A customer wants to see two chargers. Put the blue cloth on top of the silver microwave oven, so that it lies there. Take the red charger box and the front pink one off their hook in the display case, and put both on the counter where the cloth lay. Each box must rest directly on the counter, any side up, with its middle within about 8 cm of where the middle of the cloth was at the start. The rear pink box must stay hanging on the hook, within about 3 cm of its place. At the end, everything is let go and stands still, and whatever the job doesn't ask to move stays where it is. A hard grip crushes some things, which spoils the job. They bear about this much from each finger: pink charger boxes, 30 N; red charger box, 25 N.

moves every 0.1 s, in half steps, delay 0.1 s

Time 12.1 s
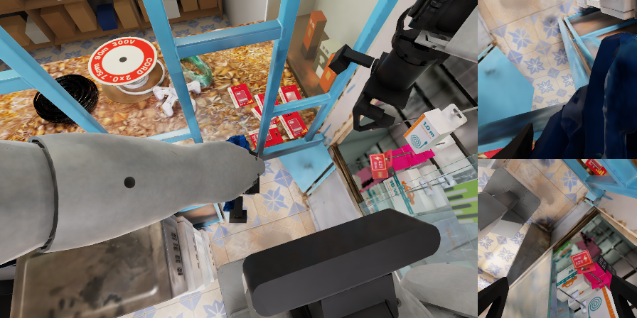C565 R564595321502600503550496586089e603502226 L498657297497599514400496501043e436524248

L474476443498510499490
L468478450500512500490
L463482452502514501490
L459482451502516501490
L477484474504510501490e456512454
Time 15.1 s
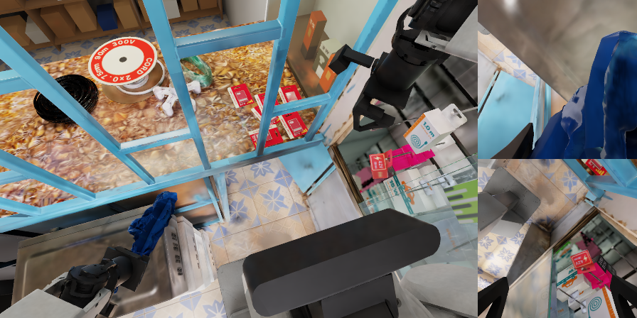C565 R564595321502600503550496586089e603502226 L429671248504597525405496531043e407543159

L446498497511500506490
L446498497513502506490
L439506489513502504490
L421512477511500504490e522480497
L443500494511500506490e515482505
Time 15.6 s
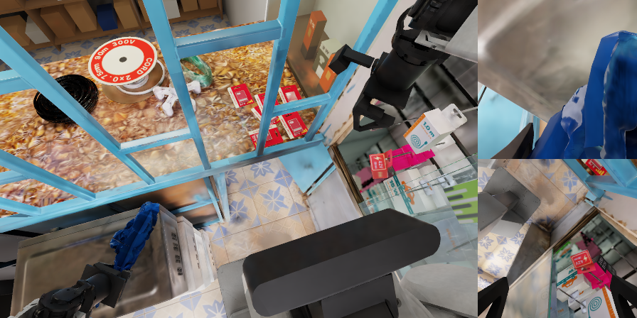C565 R564595321502600503550496586089e603502226 L416674243504594533405494530043e412540155

L447504489508502507490
L443514482510502503490
L430518477511500504490
L437522488511502506490
L454528494510504503490e479514512
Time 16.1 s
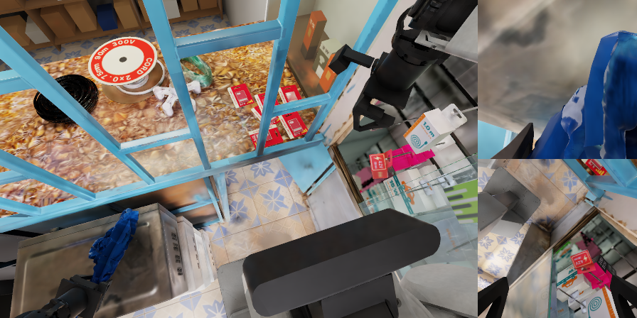C565 R564595321502600503550496586089e603502226 L402679236502593538405490529043e413539155

L467530498508504502490e476516515
L478520497505502504490
L484516499
L487514506505504504490
L485516508505504504490
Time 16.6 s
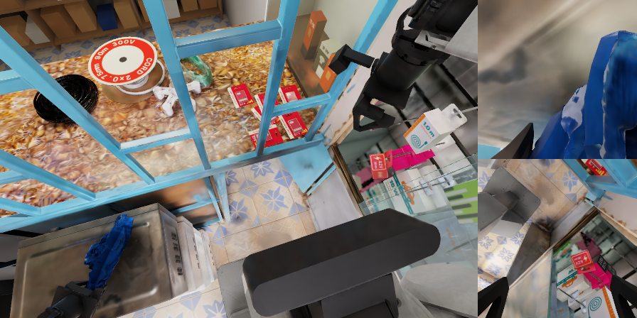C565 R564595321502600503550496586089e603502226 L398685234502592540405489530043e409542157

L487516506
L489512507
L489510507505504504490
L487510506505504504490
L488510505e488508511
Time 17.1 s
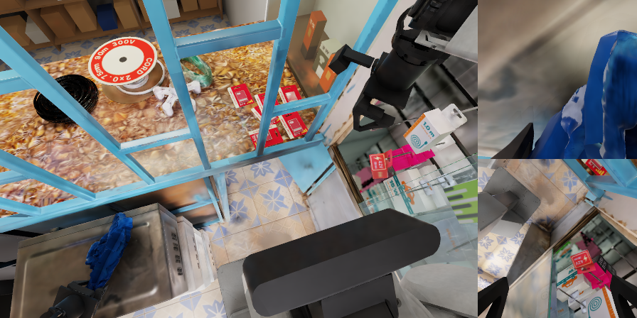C565 R564595321502600503550496586089e603502226 L397689233502591542406488531043e407544157

L489506507e493504510
L490504505501502503540
L489500507501500503540
L489500509503500505540
L480500508502500507522
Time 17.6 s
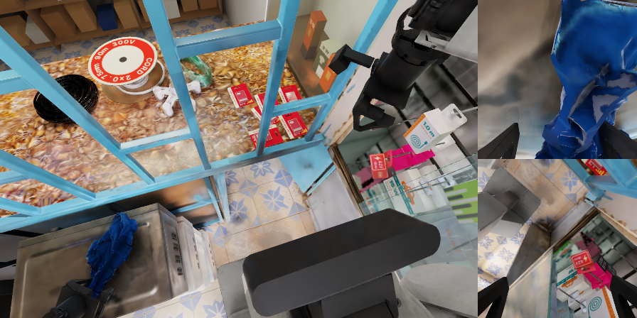C565 R564595321502600503550496586089e603502226 L397690234502591542406488531082e406545158

L490498505501502503507
L496498505
L499498504
L499498504
L499498504
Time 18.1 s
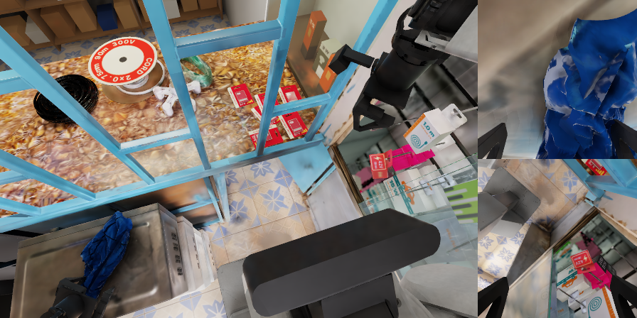C565 R564595321502600503550496586089e603502226 L396690234502591542406487531089e406545158

hold
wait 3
R507518498499494491500 L500470494
R514534496497488484500 L499440489
R517546493496484480500e428490502 L494418486
R508532494497490489500e425492493 L490444491e549446505
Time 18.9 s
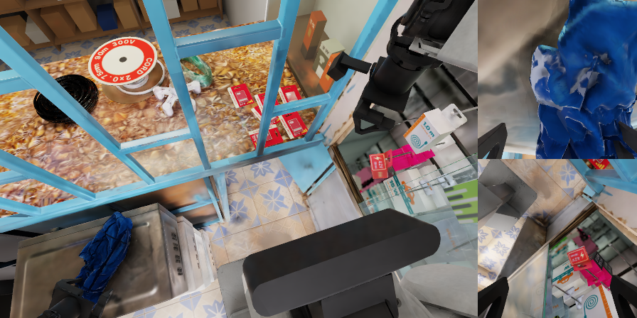C565 R566600320508600502544495589089e600501227 L397682232503591542406488532089e412539158

R513530494499490483500e430494494 L492448491e549448512
R514536494498486480500 L504442489
R519546493496484480500 L502424482
R510532495495490488500 L491446489
R510530495496490486500 L492446493
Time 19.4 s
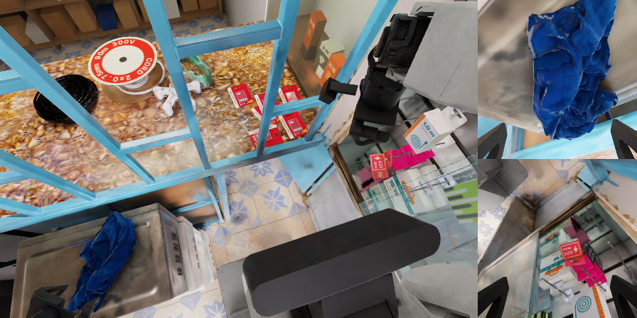C565 R569608319521598501535491593089e589500229 L395668229501591542406487532089e426527157

R514536496497486482500 L501438492e565456506
R516544495498484480500 L498422487e585446509
R511532493495490488500 L491446489
R514538494497486482500e492500531 L494478494
R520552496498480474500e483502545
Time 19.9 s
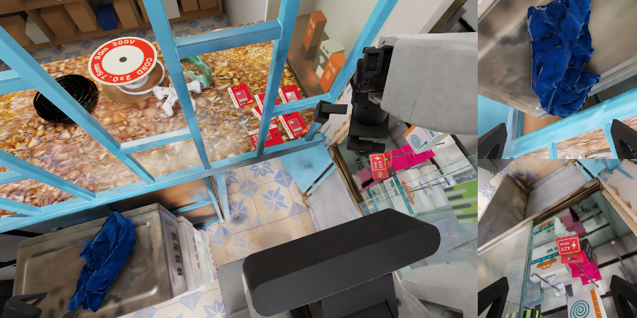C565 R573615319534594505522487597089e584500236 L395656227501591542406486532089e438519158

R523570486493476470500
R528572484491478470500
R527568488493476468500 L503500503
R525566489493476468500e455512569
R527568488493478468500e456518578
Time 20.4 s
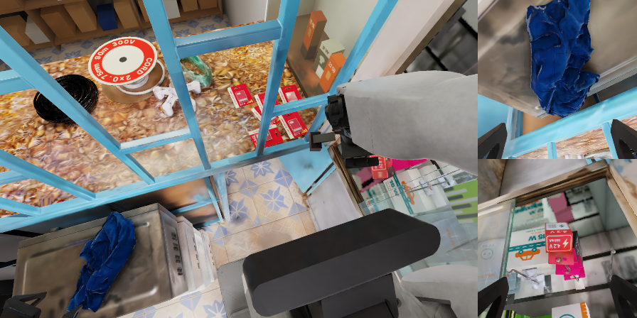C565 R578631317556582511497489599089e574502248 L395656227501591542406487531089e439519158

R527570488493478470500
R525564487494478473500
R521552488495482475500
R518540489494486479500
R511524493496492486500e480516538
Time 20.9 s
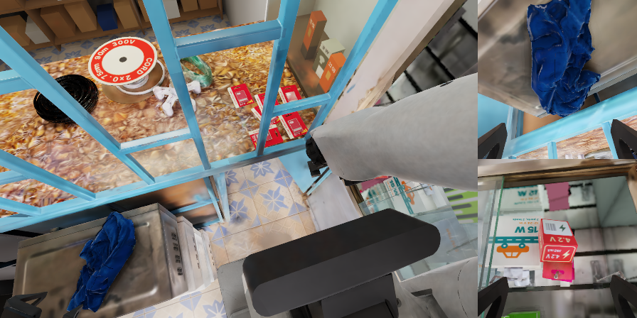C565 R584645314570569518479495598089e563507263 L395656227501591542406487531089e439519158

R509520497497492489500e487514534
R509520499499492491500
R508520496499492491500
R508518494499494491500
R508516496499494491500
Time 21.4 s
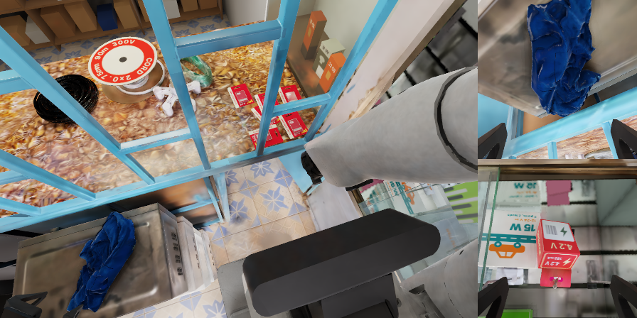C565 R585649314573564522473497596089e558511270 L396656227501591542406487531089e439519158

R508516496498496493500
R506516494498496493500
R506514496498496493500
R503508497
R503504499
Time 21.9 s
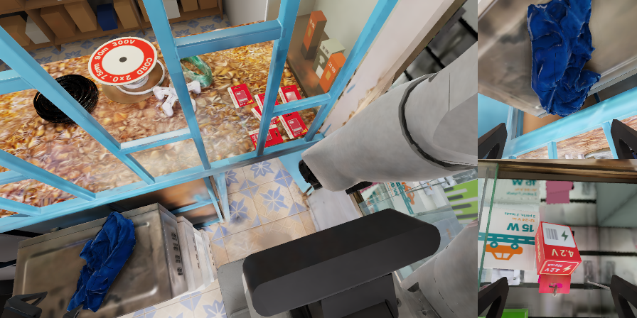C565 R586653314576560524469501595089e553515276 L396656227501591542406487531089e439519158

hold
hold
R525514508502510492500
R549532516504520487500
R538530512501516490500
R532534510499516489500
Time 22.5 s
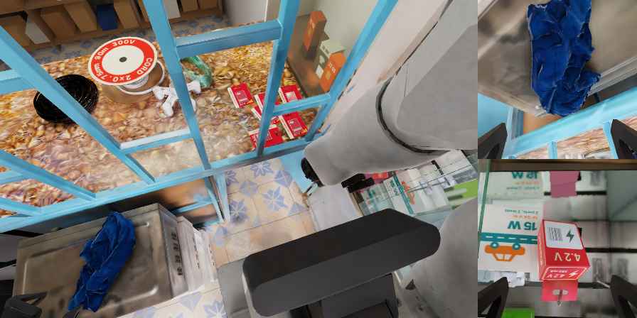C565 R593657316581555518478500597089e550520283 L396656227501591542406487531089e439519158

R539530515502520488500
R537528516501516490500
R527526507500510494500e478536535
R528516505500510494500e480528523
R529512507501508492500
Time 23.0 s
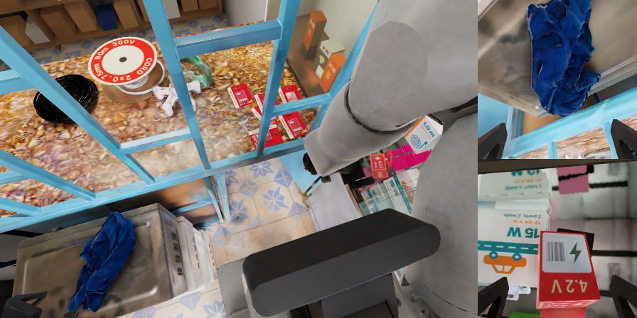C565 R602661318588548508491500600089e547528294 L396656227501591542406487531089e439519158

R517514506499506496500
R515510500
R516506501
R515504500501502498500
R515506499e495510509
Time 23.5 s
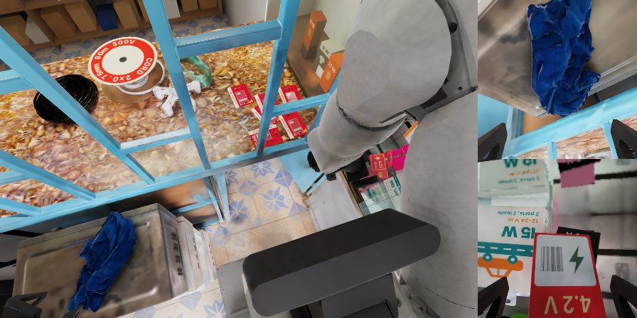C565 R606663319589545506493500600089e546532297 L396656227501591542406487531089e439519158

R513508498500504500500
R515504500
R508504502500502500500
R501504503500500500495
R499504502500500500495
